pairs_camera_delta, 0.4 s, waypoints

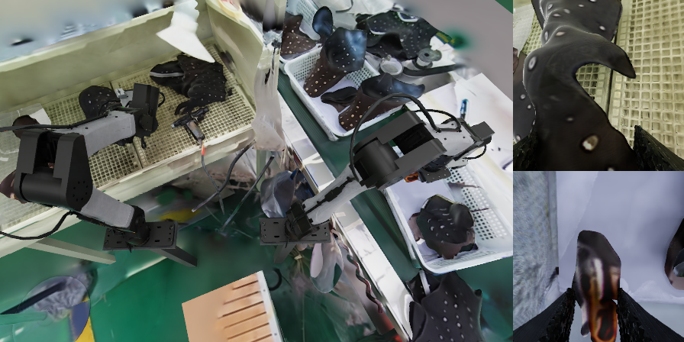R 506 6 834, 19 33 92, 25 90 -37, 35. L -415 -153 861, -64 -14 75, 75 -33 58, 66. Camera 880, 0 -42 -91

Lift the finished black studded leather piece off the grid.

R: position x=+21 y=-7 z=+54 rotation rx=+0.3 ry=-0.5 rz=+2.4 grip=-35 | L: position x=+0 y=+0 z=+0 grip=-40
